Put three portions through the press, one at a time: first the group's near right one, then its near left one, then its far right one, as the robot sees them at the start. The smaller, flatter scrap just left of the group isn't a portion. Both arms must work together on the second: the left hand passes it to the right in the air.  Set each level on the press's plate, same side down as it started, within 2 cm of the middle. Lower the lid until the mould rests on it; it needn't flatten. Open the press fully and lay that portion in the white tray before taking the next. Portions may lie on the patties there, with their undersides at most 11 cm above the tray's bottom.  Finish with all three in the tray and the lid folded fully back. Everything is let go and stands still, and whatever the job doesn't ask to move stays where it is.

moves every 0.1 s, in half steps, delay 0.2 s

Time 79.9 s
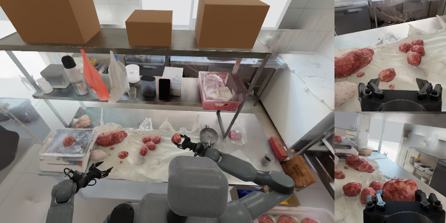C545 R526743416424524561558482579062e646697307 L406742363535554576590501457083e397711223

R723600462488530519490e524486379
R712584447493526513490e516478392
R687568440497524508490e507474409
R647550444496520502490e503474429
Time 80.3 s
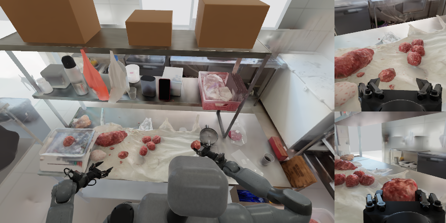C545 R561757411431516571571497570062e651697288 L406742363535554576590501457083e397711223

R588532457496512500490e500482456
R538512482e500492482
R507508493
hold
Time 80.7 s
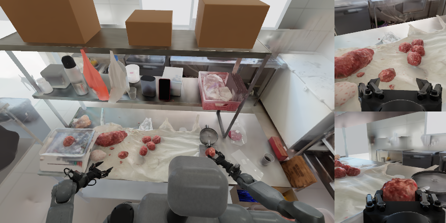C545 R586765402439515578579500562062e652693276 L406742363535554576590501457083e397711223

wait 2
R500506498
R500510498
R500512500
R500514500
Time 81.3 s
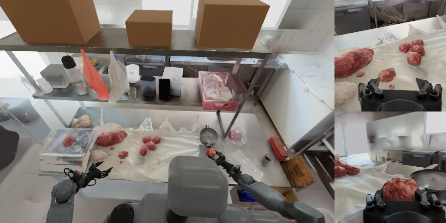C545 R586766402439515578579500562062e652693276 L406742363535554576590501457083e397711223

R500514498
R500514498
R500516498
R500514498
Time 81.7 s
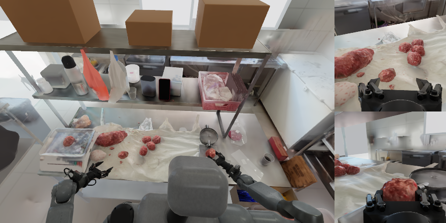C545 R586768402439515578579500562062e652693277 L406742363535554576590501457083e397711223

R500516498
R500514498
R500514498
R500512498
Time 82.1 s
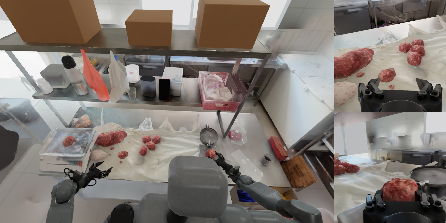C545 R586770402439515578579500562062e652694278 L406742363535554576590501457083e397711223

R500514498
R500514498
R500516498
R500514500
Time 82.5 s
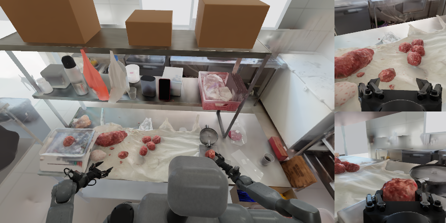C545 R586771402439515578579500562062e652695279 L406742363535554576590501457083e397711223

R500514498
R500514498
R500516498
R500518498
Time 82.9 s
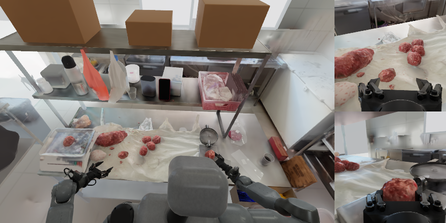C545 R586773402439515578579500562062e652695280 L406742363535554576590501457083e397711223

R500500500500500500490
R500500500
hold
hold
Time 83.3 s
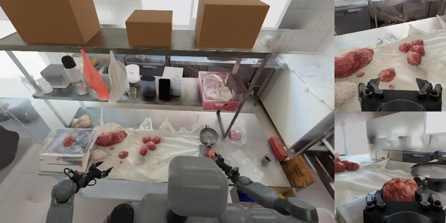C545 R586773402439514578579500562062e651696281 L406742363535554576590501457083e397711223

hold
R500502500500500500528
R500502500500500500528
R500502498500500500521
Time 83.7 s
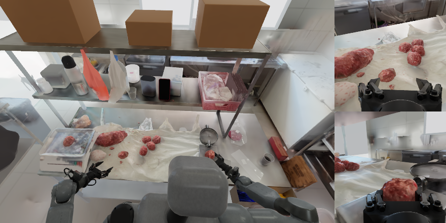C545 R586773402439514578579499562067e651696281 L406742363535554576590501457083e397711223

R500502500500500500506
hold
hold
hold
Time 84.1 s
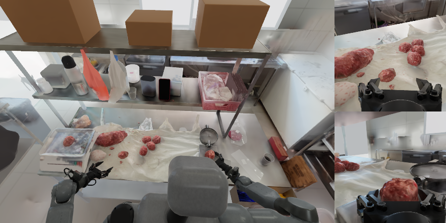C545 R586773402439514578579500562088e652695279 L406742363535554576590501457083e397711223

R503462510496506498500
R504424522494514499500
R504392544494524499500
R505400554489528495500
R500400562489528495500
R499404568489530495500
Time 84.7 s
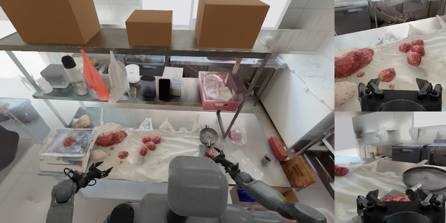C545 R588761409453524585588502548088e652692274 L406742363535554576590501457083e397711223

R495410573491528495500
R489412575492526497500
R490418579490528497500
R486418582489526495500
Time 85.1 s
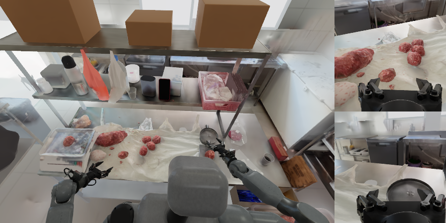C545 R592746423476536590597502525088e651693279 L406742363535554576590501457083e397711223

R484420586489526495500
R487422590490526497500
R480448558496512498500
R478472524
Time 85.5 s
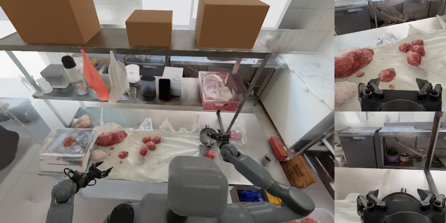C545 R593734439498546589600500502088e649696296 L406742363535554576590501457083e397711223

R496498502
hold
hold
hold
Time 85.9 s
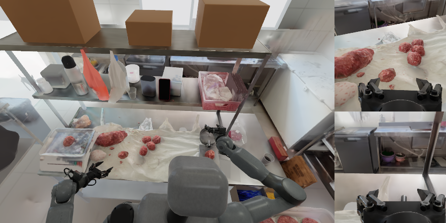C545 R591730442498546589600500502088e647696305 L406742363535554576590501457083e397711223

hold
R501508506498500500500e499500506
R502530520492502503500e492498523
R504558540486504503500e484498546
R505578556480504504500e474496565
R506592566476506504500e465492578
R511592571476508502500e458486584
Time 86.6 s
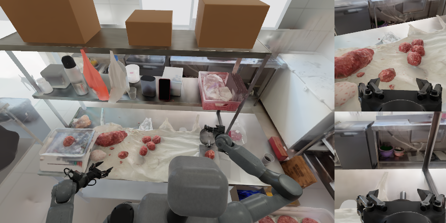C545 R592741449499554584600503500088e644695312 L406742363535554576590501457083e397711223

R513586573478508500500e450482587
R517570571482508498500e448480581
R518552565486508497500e447480573
R518534557490508497500e450480561
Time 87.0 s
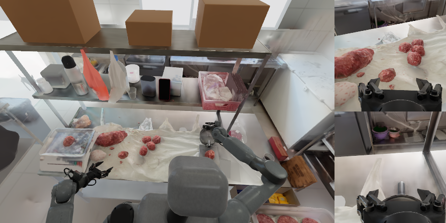C545 R596757461503566576600504493088e637693326 L406742363535554576590501457083e397711223

R514518545493506495500e458482548
R507506529496504496500e473488531
R499500514e487496513
R498498504
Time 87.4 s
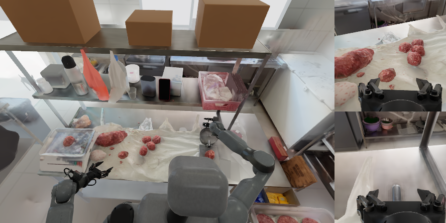C545 R600764470508571570599501488088e629689337 L406742363535554576590501457083e397711223

hold
hold
hold
R500524516488500503461
R501550530476500504461
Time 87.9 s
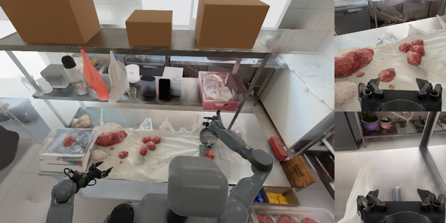C545 R600764471508571570599500488088e626689340 L406742363535554576590501457083e397711223

R501532528484500502472
R496532520486500501490e452490539
R499542514482500502500e442490544
R506538518484500500500
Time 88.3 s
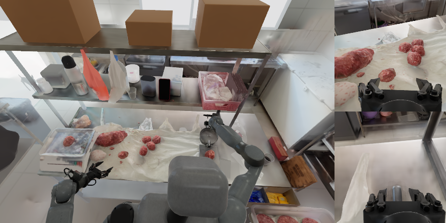C545 R599773475505580559599502488050e618690346 L406742363535554576590501457083e397711223

R499518514492500501500
R499520508
R500526502e481492512
R500528502e481488512
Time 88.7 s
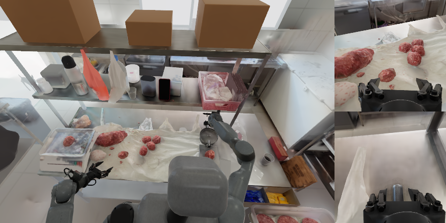C545 R600777478505584553599502488050e610689352 L406742363535554576590501457083e397711223

R506518501
R502510504
R500510502
R500512500
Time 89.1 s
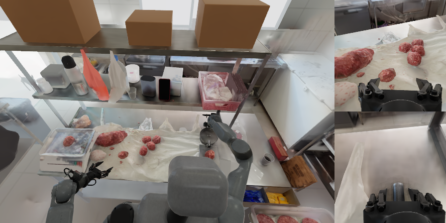C545 R600782478505584553599502488050e608688353 L406742363535554576590501457083e397711223

R500512502e485490508
R500514502e483488510
R504508502
hold
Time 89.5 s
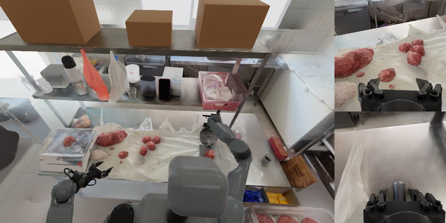C545 R600784478505585553599502488050e607688354 L406742363535554576590501457083e397711223

hold
hold
hold
R500500502500500500460
R500500500500500500460
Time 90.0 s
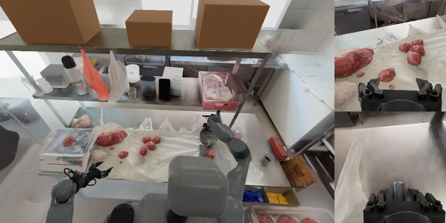C545 R600785478505585553599502488050e606688354 L406742363535554576590501457083e397711223

R500500500500500498461
R498500498500500500475
R498502498498500500475
R498502498498500500475
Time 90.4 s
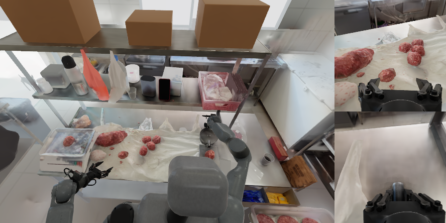C545 R601784479506584553599501488026e606687354 L406742363535554576590501457083e397711223

R498490500506500499490
R498482502512500499490
R498458502520498498490
R498436504528498497490
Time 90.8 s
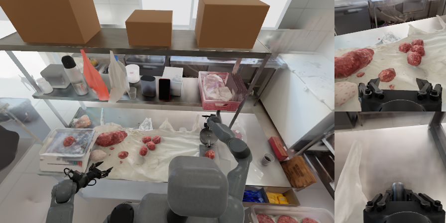C545 R601783479507582557599501487026e609686352 L406742363535554576590501457083e397711223

R498426500528500497490
R498426496526500497490e541462464
R497426490524498498490e539464464
R497428486522498498490
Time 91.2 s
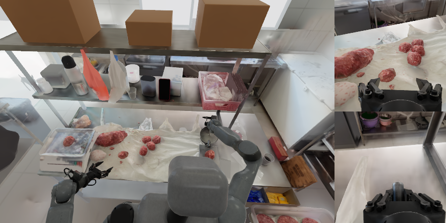C545 R601772480509571570599500487026e616681347 L406742363535554576590501457083e397711223

R496430482520500498490
R494432478518500498490
R494434475516498498490
R493436471514498499490
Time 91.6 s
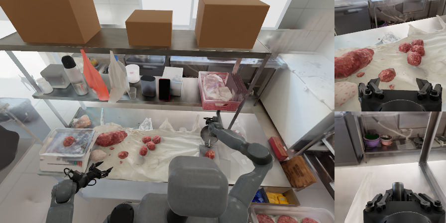C545 R600757477510558581599500487026e624676340 L406742363535554576590501457083e397711223

R493438467512498499490
R493440465512498501490
R490444461511496505490
R490446457509492507490
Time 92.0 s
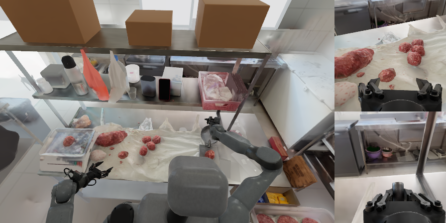C545 R600743471510548587599500488026e631672330 L406742363535554576590501457083e397711223

R489446453509490509490
R489450449511488509490
R487454447509482509490
R486456443509478511490
